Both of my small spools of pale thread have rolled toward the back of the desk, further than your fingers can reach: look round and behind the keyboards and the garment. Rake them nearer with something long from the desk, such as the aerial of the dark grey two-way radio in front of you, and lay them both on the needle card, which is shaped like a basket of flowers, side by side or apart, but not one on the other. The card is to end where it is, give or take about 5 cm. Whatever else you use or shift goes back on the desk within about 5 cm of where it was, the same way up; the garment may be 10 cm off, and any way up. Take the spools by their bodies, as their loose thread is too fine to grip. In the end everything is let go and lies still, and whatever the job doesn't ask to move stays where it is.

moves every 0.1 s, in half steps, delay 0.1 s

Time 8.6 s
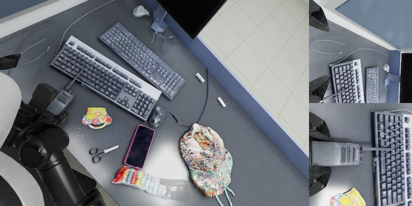C561 R477713319528580553588500453056e512666219 L441672354545558568583500445092e361657259

R500500500500500500460
R501500502500500500460
R501500502500500500460
hold
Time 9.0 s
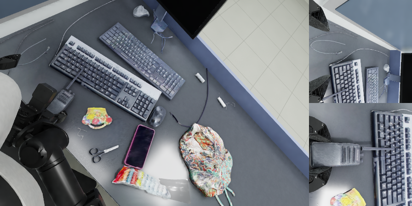C561 R477713319528580553588500452052e512666219 L441672354545558568583500445092e361657259

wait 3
R511464513503500501490
R523430524505502502490
R536408527517506507490
R539412516523506511490
R548424499526508512490
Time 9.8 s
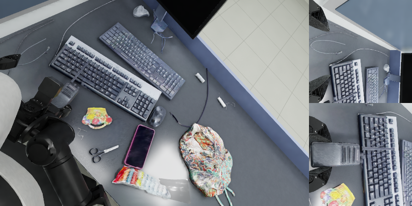C561 R482701323527578557587506451052e514666219 L441672354545558568583500445092e361657259

R551428491528510515490e530490430
R551430486529510515490e527486418
R552432483530510516490
R552432483530508516490
